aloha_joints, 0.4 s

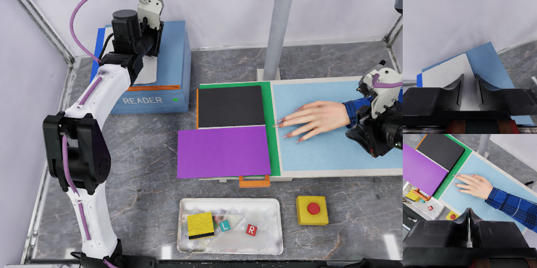R joints -1 66 71 -52 -29 -27, 285 -239 256, 61 47 -64, 62 -79 0, 0. L joints -5 125 105 -3 2 16, 632 249 180, 91 -12 -40, -23 -94 -24, 28. Camera -4 4 835, 43 11 -89, 6 -99 -10
[-0.093, 2.178, 1.837, -0.061, 0.035, 0.283, 0.35, -0.018, 1.146, 1.245, -0.916, -0.503, -0.472, 0.00]

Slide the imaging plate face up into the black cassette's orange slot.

[-0.035, 2.164, 1.826, -0.098, 0.008, 0.317, 0.34, -0.018, 1.146, 1.245, -0.916, -0.503, -0.472, 0.00]
